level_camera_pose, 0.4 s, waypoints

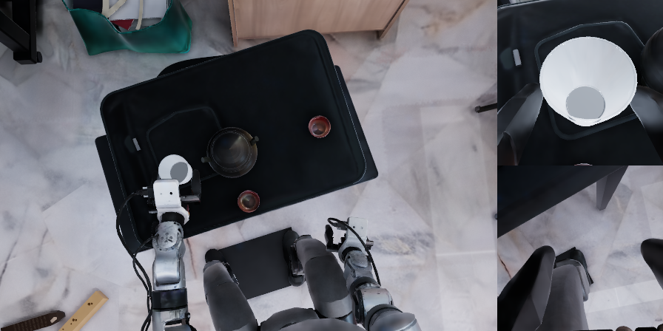R 249 1219 -34, 1 88 47, 99 4 -10, 69. L -157 992 95, -2 57 82, 100 -6 6, 69. Camera 1748, 0 99 12, 100 0 0
R562805242501588547599504490069 L461748274498557582600494506069

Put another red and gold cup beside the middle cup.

L460741269498556583600493507069
